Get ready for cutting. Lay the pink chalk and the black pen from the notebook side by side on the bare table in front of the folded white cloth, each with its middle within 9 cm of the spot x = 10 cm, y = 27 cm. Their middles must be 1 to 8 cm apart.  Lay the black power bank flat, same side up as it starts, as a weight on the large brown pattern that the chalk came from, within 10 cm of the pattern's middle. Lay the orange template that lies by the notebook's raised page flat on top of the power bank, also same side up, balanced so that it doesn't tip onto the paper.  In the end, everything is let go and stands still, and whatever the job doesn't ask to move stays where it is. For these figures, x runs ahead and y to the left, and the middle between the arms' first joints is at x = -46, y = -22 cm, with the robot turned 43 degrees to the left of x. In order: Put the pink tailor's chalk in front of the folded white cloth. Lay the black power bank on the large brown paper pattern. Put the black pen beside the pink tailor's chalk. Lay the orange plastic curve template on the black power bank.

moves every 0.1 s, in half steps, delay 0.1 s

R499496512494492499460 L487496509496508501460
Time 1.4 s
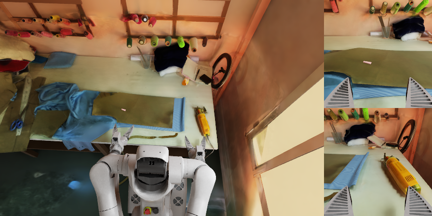C559 R556792365505536593600499495119e514724219 L431790387508535593600500492119e435744225

R496492526490484498460 L473490518493518502460
R491482543486476499460e597588489 L466478537491524502460e399590558
R491478553484472498460e629638511 L463476549487528503480e363610594
R481472567484468498462 L473476559482530506489
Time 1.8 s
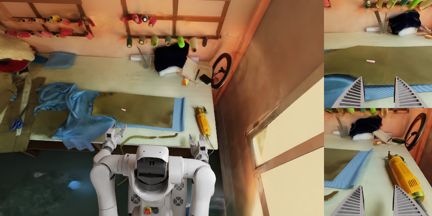C559 R557791371493547588600498509041e529741222 L422790391521544587597501477056e419756236

R483470576484468498487 L476476570482526508500
R490472557490480498500e629664635 L485480552490516506500
R496468567493484496500e637640678 L492486548490510508500
R498472576491484496500 L496500549482508508500
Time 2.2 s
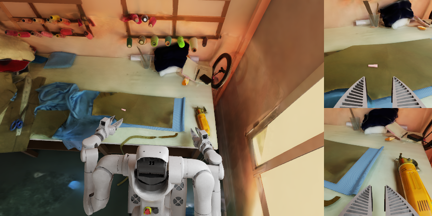C559 R554788381480556580597500524027e555769242 L418788401529555578594501465055e394767260

R503470579491486496500 L494498556479506509500
R515474580493494494500e693456628 L486502556478500513500e349370611
R518480585491500496500e667442626 L493510560473496516500e360346634
R524476595491502496500e649436632 L494510566470494519500e376334661
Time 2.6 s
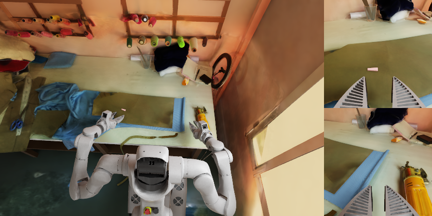C559 R553786393475559576595501530027e581775267 L420789410530563572592500462055e375757278

R522478571493502494500e609440593 L489504553475494517500e404352631
R527480564498508493500e582440561 L483502553475490519500e423338627
R518488554499508496500 L483504551479490518500e447338615
R510494544499506498500 L482502547484490517500e471358594
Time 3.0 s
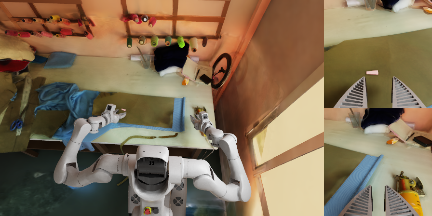C559 R556783405479563575596501527027e598765280 L422792417524575562593500464055e363737295

R509492537500506498500e539454516 L487496538491494512500
R507492531502506499500e536452505 L495494528496498507500
R503502519 L499494522497498505500
R501504513498502500500 L502496517
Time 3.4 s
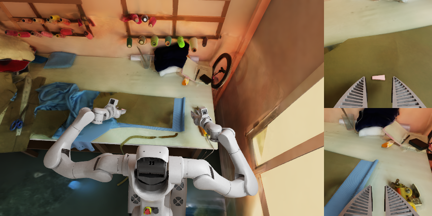C559 R557782411482562576597500524027e604759283 L421793422518579558594504466055e360720307

R503498513 L498494516499498504500e504482524
R503496513500504500500e515478508 L501498511
R503496513e513478505 L500488516500498502500
R502502509 L501496511
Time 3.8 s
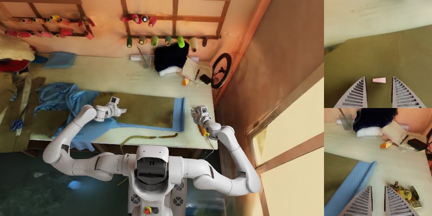C559 R558781414483563576598500522027e606756285 L421793424516581557594505467055e361715311

R502502509498502500500 L499494512498498501500e503500521
R500500508 L502498509e502516519
R501498506 L502478517
L502490507
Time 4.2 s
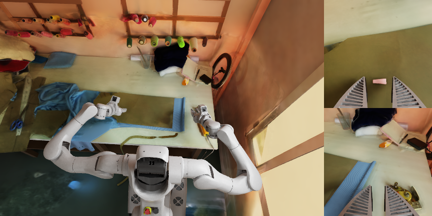C559 R558782415484564576598500521027e607753287 L421794425514582555594505468055e361714315

hold
hold
hold
L502504500
L501508504
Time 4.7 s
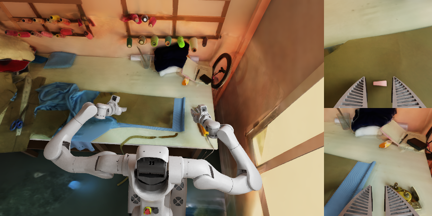C559 R558782415484563576598500521027e607753287 L422793426515582555594505468055e361715315

L500506508e500532508
L498504510e500538508
L501504511
L498506510
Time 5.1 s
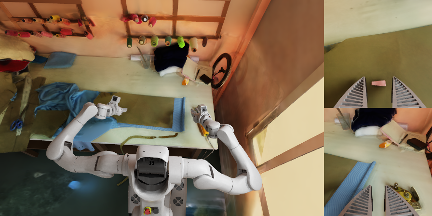C559 R558782415484563576598500521027e607753287 L422795426515582555594504467055e362719316

L496506507
L499508506
L499510504
L499508504e501518502
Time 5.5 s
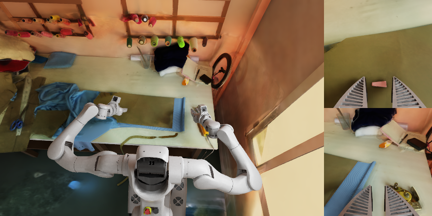C559 R558782415484563576598500521027e607753287 L422797427515582555594505467055e362720317

L499506504e502516500
L497506503
L495504503
L495506503
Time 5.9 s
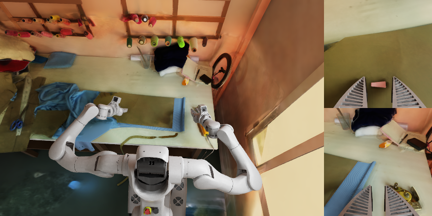C559 R558782415484563576598500521027e607753287 L423798427515582555594504468055e362722317

L495506503
L498506500
L498506500
L496506501
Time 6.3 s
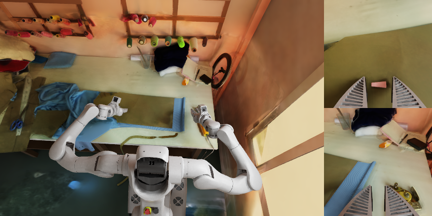C559 R558782415484563576598500521027e607753287 L422799427515582555595505468055e362723317

L498506501
L498506501
L498504501
L498506500
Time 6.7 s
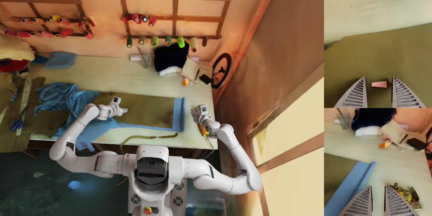C559 R558782415484563576598500521027e607753287 L422799427515582555595505468055e362723317

L498506501
L498504501
L498504501
L498506501
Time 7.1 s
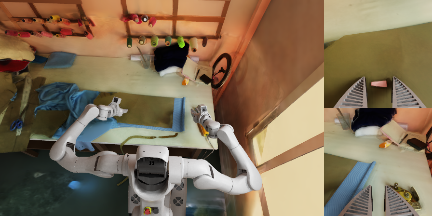C559 R558782415484563576598500521027e607753287 L422800427515582555595505468055e362724317

L498506501
L498506501
L498506501
L500500500
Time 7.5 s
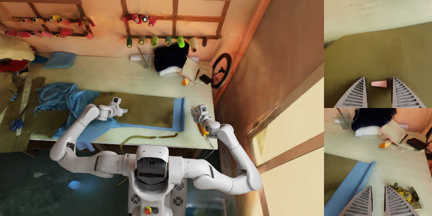C559 R558782415484563576598500521027e607753287 L422800427515582556595505468055e362724317

hold
L500498500
hold
hold
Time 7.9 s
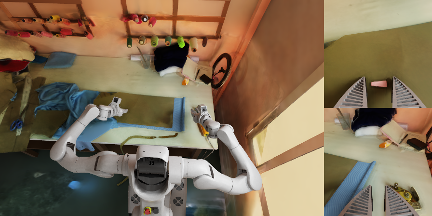C559 R558782415484563576598500521027e607753287 L422800427515582556594505468055e362724317

hold
hold
L500502500500500500470
L500502500500500500470
L500502500500500500487
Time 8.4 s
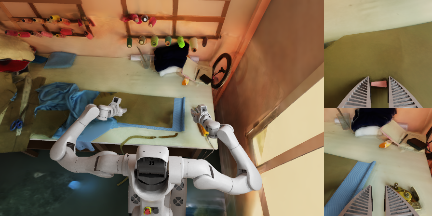C559 R558782415484563576598500521027e607753287 L422800427515582556594505468031e362724317

L500502500500500500494
L500502500500500500494
L500502500500500500494
L501490502500500500504
L503476503
L504460507
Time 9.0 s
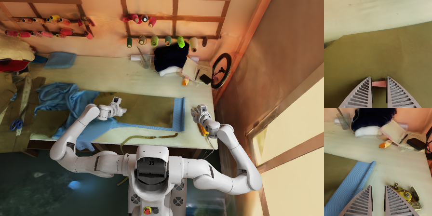C559 R558782415484563576598500521027e607753287 L423799427515582555594505467031e362723318

L503450511
L500462510
L496480509
L499494504
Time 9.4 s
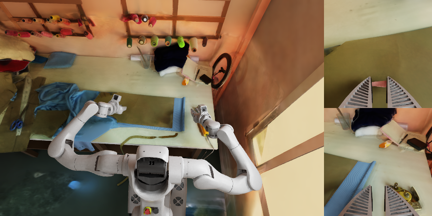C559 R558782415484563576598500521027e607753287 L423794428515582555594505467031e362719319

L500494502
L500496502
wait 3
R505498528500504500540 L524498520
R509496554500508502540 L546500538500502498500
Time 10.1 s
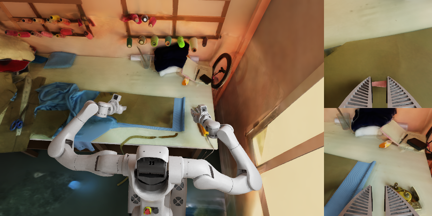C559 R558783416484564575598500520036e608752288 L424795428514583554594505467031e362719321

R516486570502510500540 L557474561507504498500
R517484574502510499540 L561478560505504497500
R518480577502510499529e511472564 L567482556503504497500e527510573
R516474551504506499511e495506544 L545484536e514484543
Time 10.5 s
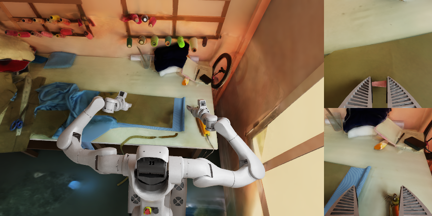C559 R560786429489566574599502513102e611745299 L436797437516583553594504465031e367724334

R513462557508506500500 L537476544
R511486563502508500500 L546490546502502499500
R518474579504510501500e482516574 L562494550
R516456562508506500500e479526552 L541494535e521484540
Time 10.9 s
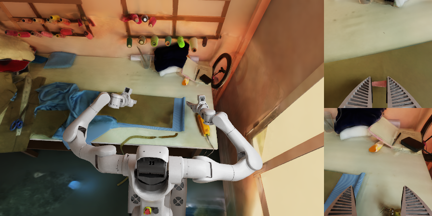C559 R562784440493565575600502507103e610746308 L445795445518582554594503465031e372724344

R505474553506504501500 L541494533502504500500e521474538
R512494559502506500500 L543482552504504499500
R517486572502506500500 L558488556
R510482550 L542496531
